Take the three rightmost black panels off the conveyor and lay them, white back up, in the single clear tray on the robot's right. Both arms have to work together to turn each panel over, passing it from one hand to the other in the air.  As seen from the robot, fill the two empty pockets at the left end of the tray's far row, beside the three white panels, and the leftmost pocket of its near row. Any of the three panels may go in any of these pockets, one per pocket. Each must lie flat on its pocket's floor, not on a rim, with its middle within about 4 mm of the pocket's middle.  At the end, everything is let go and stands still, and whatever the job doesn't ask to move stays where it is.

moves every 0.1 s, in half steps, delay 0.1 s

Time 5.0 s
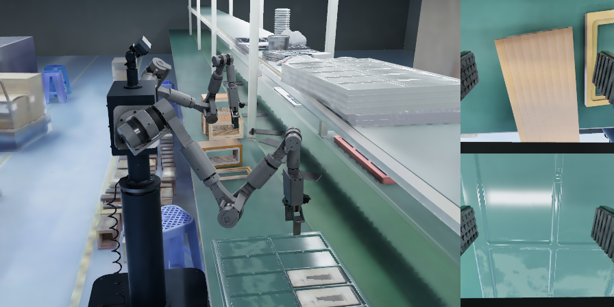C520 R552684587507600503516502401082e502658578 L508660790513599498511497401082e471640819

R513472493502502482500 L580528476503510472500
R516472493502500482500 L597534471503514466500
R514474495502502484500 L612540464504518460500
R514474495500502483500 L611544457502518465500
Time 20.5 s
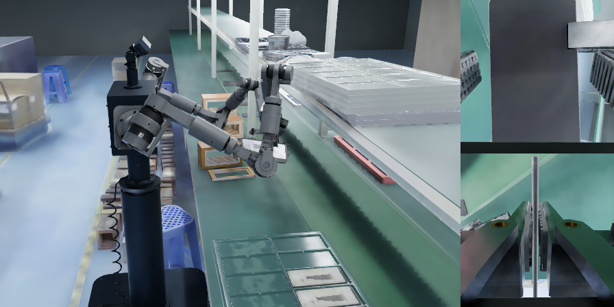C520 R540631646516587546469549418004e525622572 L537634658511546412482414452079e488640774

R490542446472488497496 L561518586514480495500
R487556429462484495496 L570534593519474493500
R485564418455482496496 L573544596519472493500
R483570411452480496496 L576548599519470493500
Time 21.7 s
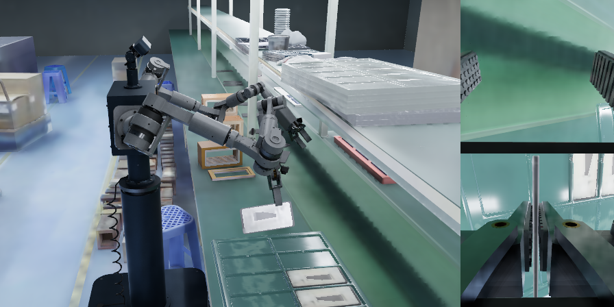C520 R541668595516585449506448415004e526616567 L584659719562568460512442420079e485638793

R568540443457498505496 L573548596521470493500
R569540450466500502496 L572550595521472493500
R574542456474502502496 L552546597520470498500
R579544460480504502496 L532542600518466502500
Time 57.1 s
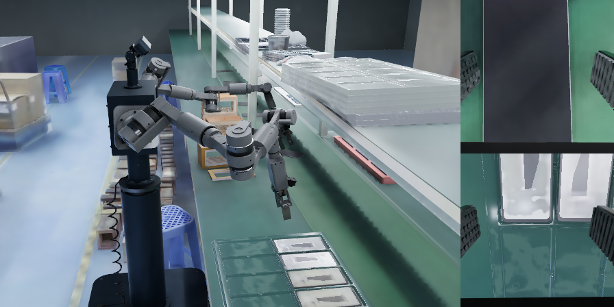C520 R544671587519598502514500401079e507598516 L574697819535590473445497417080e473625826

L504502496
hold
hold
hold
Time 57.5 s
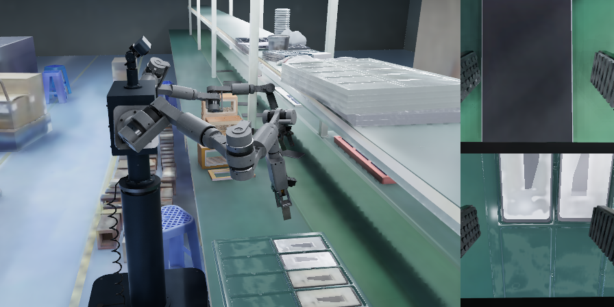C520 R544671587519598502514500401079e507598516 L575698819534591475445497416080e477624823

L503510503499500501500
L503522506497498503500
L504524501
L501522499
L500516497497500500500
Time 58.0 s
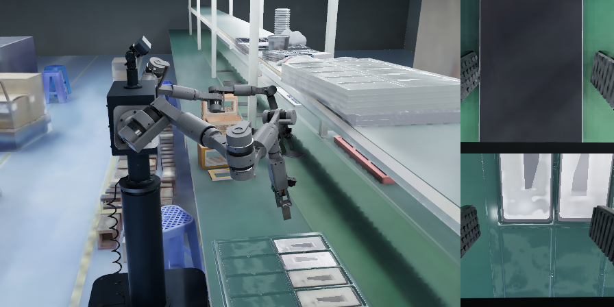C520 R544671587519598502514500401079e507598516 L575702820532591474446495416080e479623820

L499512499
L500508500497500503500
L500506497e517490481
L500502492
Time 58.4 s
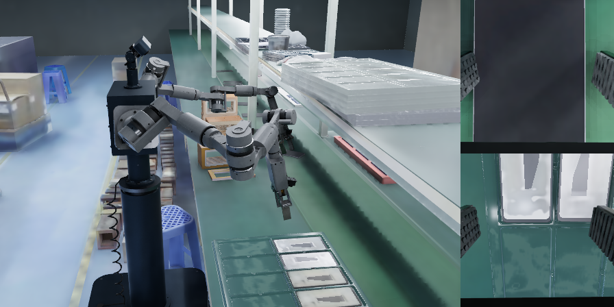C520 R544671587519598502514500401079e507598516 L575704819532591472446492416082e481623818

L496504493499502501500
L494504494
L496502493
L496504496
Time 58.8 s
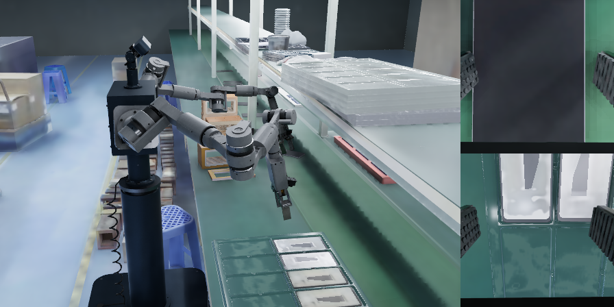C520 R544671587519598502514500401079e507598516 L575704819532591472446493416082e481623818

L497504497
L497504497
L497502497
L499502496
L499504496
L497502497
L497502497
L497504497
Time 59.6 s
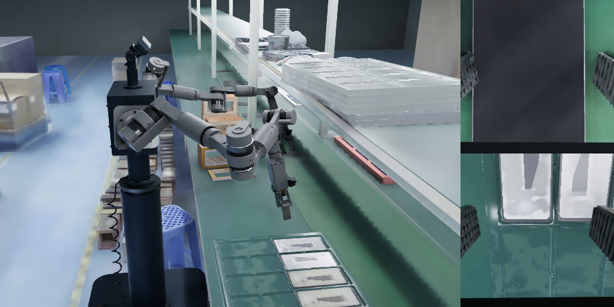C520 R544671587519598502514500401079e507598516 L575704819532591472446493416082e480623819

L499504496
L499502496
L497502497
L497502497
L499502499507500496500
L500500500516498488500
L497506506514500492500
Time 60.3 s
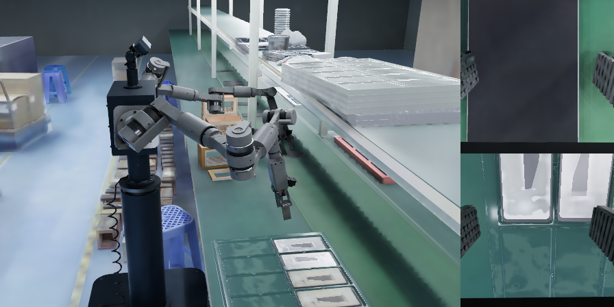C520 R544671587519598502514500401079e507598516 L576704818534591475446497416082e478625821

L497510514509502497500
L505504511
L505500509
L505500509
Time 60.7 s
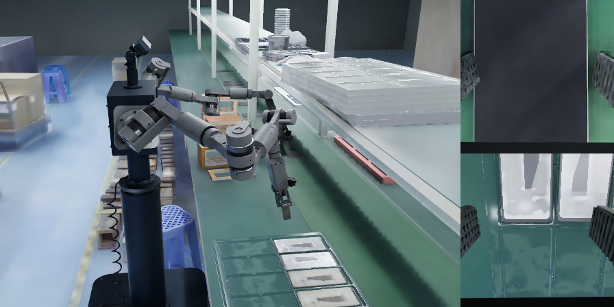C520 R544671587519598502514500401079e507598516 L576705820537591479446503416081e474628824

L507500510
L507500510
L507500510
L504500507499500501500
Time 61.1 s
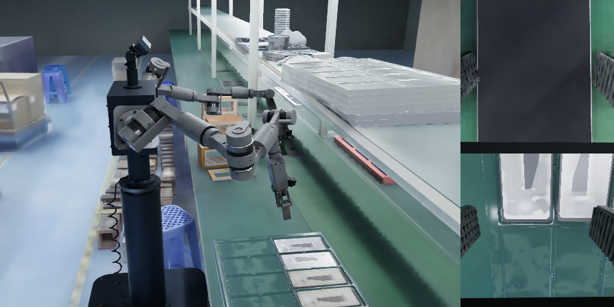C520 R544671587519598502514500401079e507598516 L577705822537591479446503416081e476627822

L501500501496500501500
L501502499
L500504500497500503500
hold
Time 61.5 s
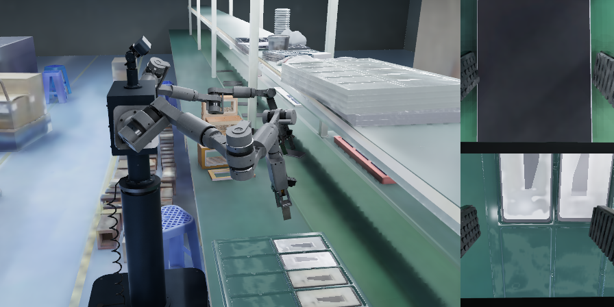C520 R544671587519598502514500401079e507598516 L577704822536591477445500416081e478625821

L501502499
L500504500
hold
L500502500500500500492
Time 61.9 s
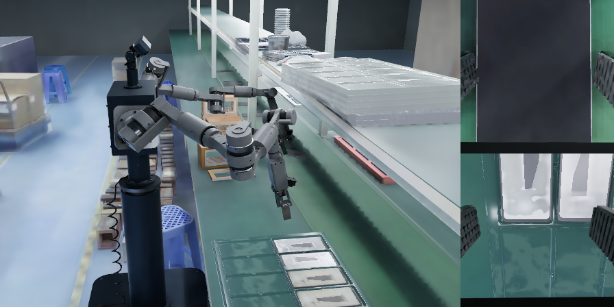C520 R544671587519598502514500401079e507598516 L578704822535591477446499416082e479624819

L500502500500500500492
L499500501501500499492
L499502501
L497498503e494502506
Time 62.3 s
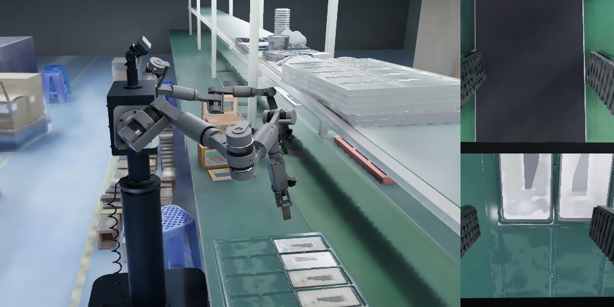C520 R544671587519598502514500401079e507598516 L577703822536590477446500416074e478625821

L496492501
L499488501
L500484500
L499490501
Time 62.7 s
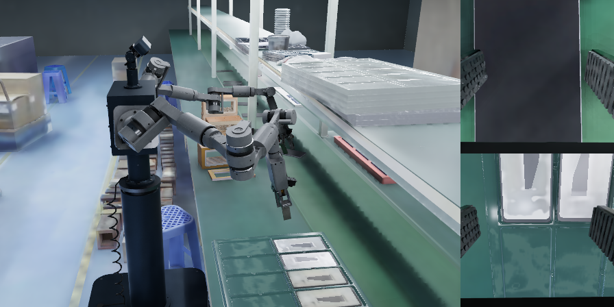C520 R544671587519598502514500401079e507598516 L577702822535591477446500416073e477625822

hold
hold
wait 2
L500496500
L500488500
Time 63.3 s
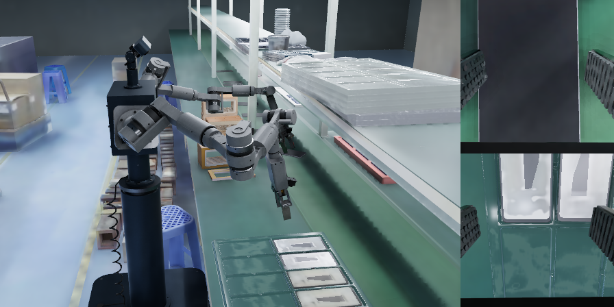C520 R544671587519598502514500401079e507598516 L577701822535591477446500416073e477624823

L500482500500500500493
L501480501500500500493
L503480500500500500495
L501482499
